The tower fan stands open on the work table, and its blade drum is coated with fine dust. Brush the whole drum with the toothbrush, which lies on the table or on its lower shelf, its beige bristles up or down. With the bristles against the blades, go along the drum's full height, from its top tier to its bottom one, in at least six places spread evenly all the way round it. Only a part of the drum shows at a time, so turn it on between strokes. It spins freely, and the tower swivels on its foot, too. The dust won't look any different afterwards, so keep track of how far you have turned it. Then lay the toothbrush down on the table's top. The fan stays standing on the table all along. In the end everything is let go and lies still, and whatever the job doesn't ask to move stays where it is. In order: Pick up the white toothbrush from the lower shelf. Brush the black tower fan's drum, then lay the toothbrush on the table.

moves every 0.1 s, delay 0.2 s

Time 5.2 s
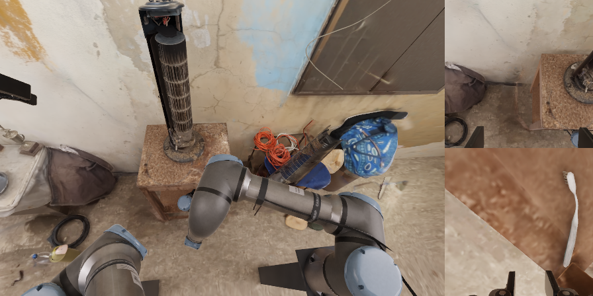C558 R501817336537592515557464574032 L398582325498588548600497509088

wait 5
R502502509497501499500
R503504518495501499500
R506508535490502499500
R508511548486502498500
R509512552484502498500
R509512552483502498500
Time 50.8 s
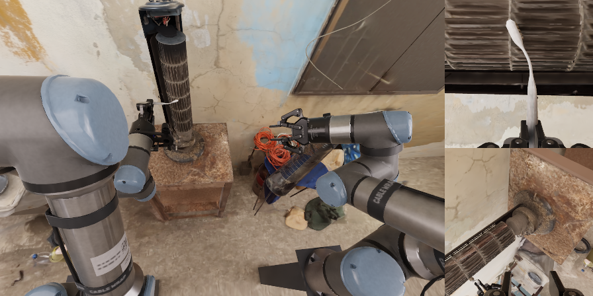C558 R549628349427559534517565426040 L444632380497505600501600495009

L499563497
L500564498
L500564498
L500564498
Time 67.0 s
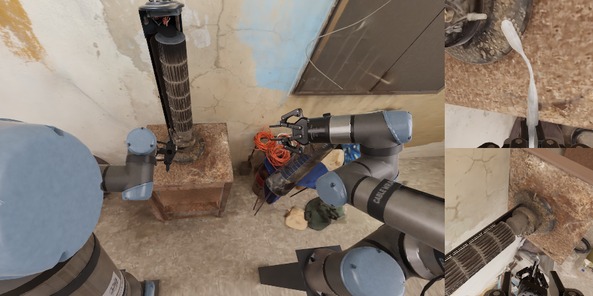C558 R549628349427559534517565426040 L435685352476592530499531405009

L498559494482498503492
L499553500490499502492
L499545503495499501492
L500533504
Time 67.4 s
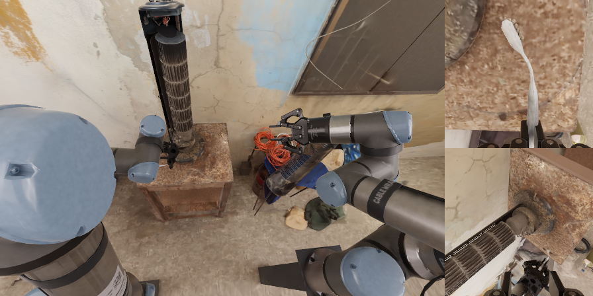C558 R549628349427559534517565426040 L435697347473596505501505400009

L500524503
L500515502
L500508501
L500504501
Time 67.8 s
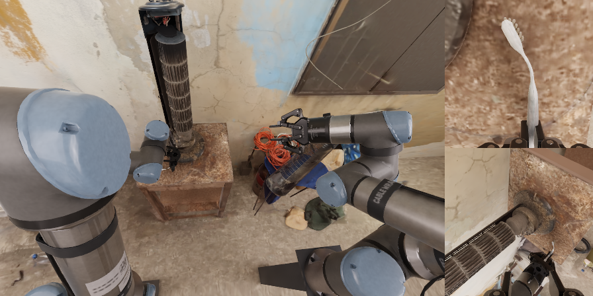C558 R549628349427559534517565426040 L434706348472596502502502400009

hold
hold
L500499500500500500532
L500499500500500500532
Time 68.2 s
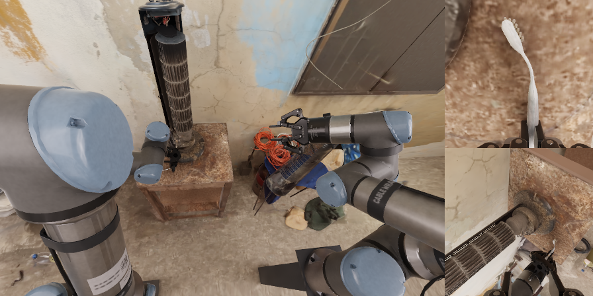C558 R549628349427559534517565426040 L434707348472596501502502400009

L500490500500500500532
L500481500500500500532
L500464499500500500519
L500450499
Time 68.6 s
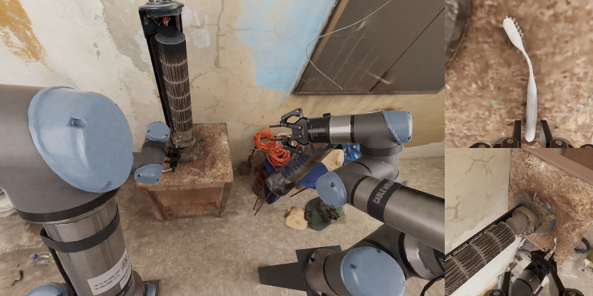C558 R549628349427559534517565426040 L434707348472596501502502400029

L501438491
L502431484
L502431476
L503434471
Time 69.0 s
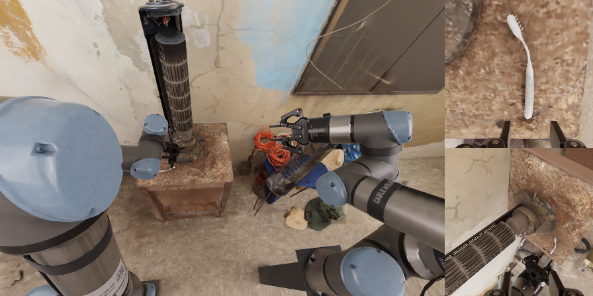C558 R549628349427559534517565426040 L434697348472596501502502400041

L503445472
L502455475
L502470482
L501482488
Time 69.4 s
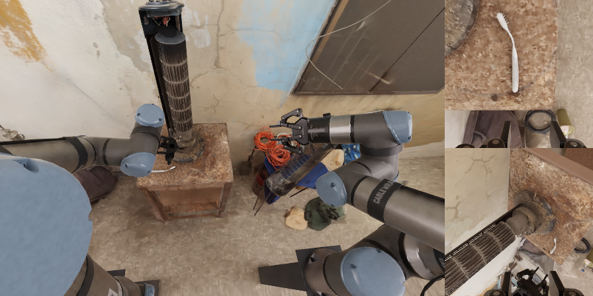C558 R549628349427559534517565426040 L435681342472596501502502400041

L501490493
L500495496
L500498498
hold
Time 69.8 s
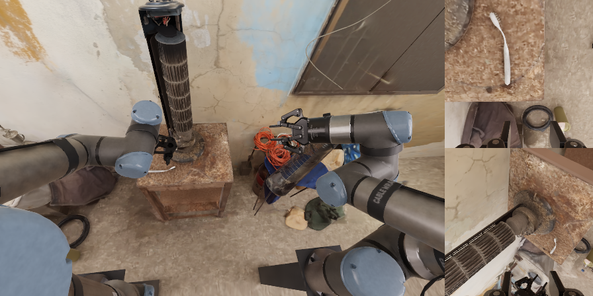C558 R549628349427559534517565426040 L435675339472596501502502400041

hold
hold
hold
hold
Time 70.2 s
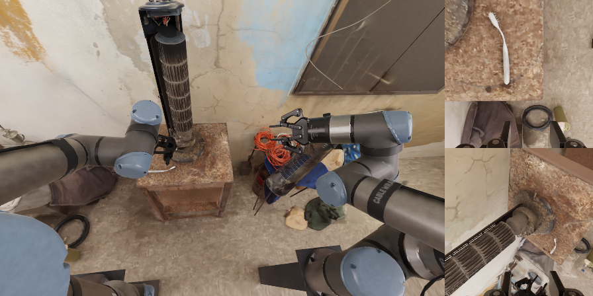C558 R549628349427559534517565426040 L435675338472596501502502400041

hold
hold
hold
hold
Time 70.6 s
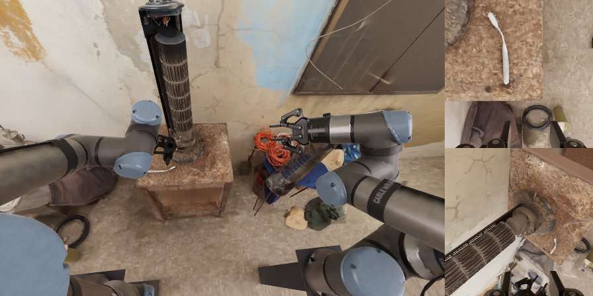C558 R549628349427559534517565426040 L435675338472596501502502400041

hold
hold
hold
hold
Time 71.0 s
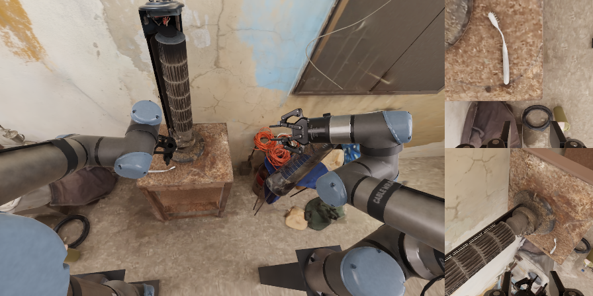C558 R549628349427559534517565426040 L435675338472596501502502400041

hold
hold
hold
hold
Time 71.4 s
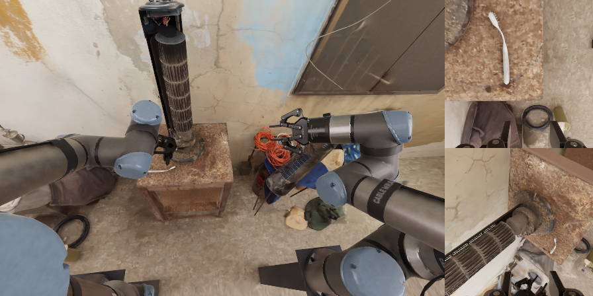C558 R549628349427559534517565426040 L435675338472596501502502400041

done
